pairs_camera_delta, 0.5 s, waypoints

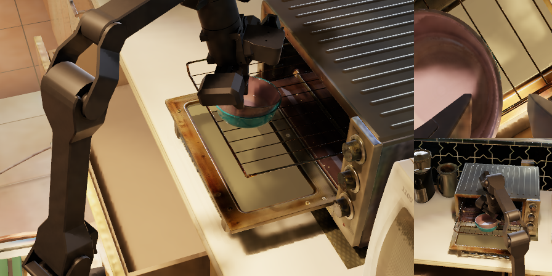R 53 -66 1083, 24 72 65, -22 69 -69, 30. Camera 902, 0 -75 -67

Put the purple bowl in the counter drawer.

position x=+4 y=+12 z=+11 rotation rx=-1.4 ry=-1.0 rz=+1.0 grip=-30
